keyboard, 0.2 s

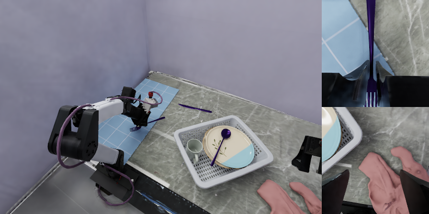R 470 470 185, 21 76 62, 95 -1 -31, 86. L -88 645 485, 58 76 29, 48 -3 -88, 11. Camera 703, -1 73 68, 100 1 0

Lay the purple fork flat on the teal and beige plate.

L> r1 w1 x11
